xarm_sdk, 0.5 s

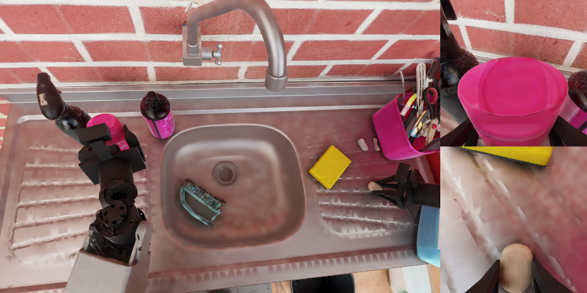R 402 -441 14, 31 41 -86, 79 -61 0, 28. L 553 244 159, 90 23 -38, 24 -97 0, 61. Camera 349 82 662, 30 -13 -94, -10 -99 10
right.set_servo_cartesian([402.0, -441.3, 14.1, -179.8, -30.6, 52.5])
right.set_gripper_position(262)
left.set_servo_cartesian([552.9, 243.7, 158.6, -179.4, -67.8, 13.6])
left.set_gripper_position(576)

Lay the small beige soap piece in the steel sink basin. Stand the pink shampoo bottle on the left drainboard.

right.set_servo_cartesian([399.8, -433.6, 47.1, -179.9, -29.8, 52.6])
right.set_gripper_position(178)
left.set_servo_cartesian([535.0, 248.4, 183.2, -179.4, -67.3, 11.1])
left.set_gripper_position(424)
